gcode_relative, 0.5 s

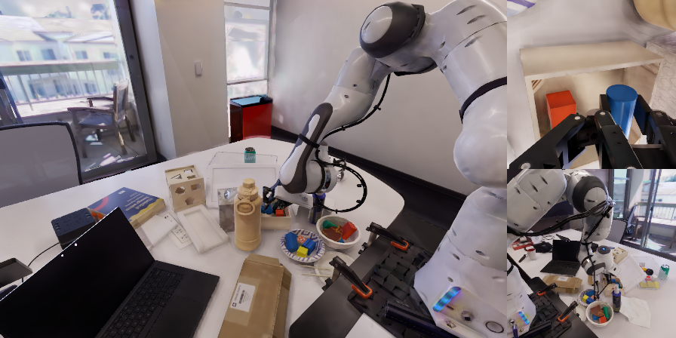R 567 -43 76, 38 16 -91, 59 72 37, 29. Camera 44 530 667, 65 -60 -48, -67 -74 1

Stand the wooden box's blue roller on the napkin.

G91 G1 X-10.7 Y-61.1 Z32.4 A1.0 B15.6 C-10.0 S0.0
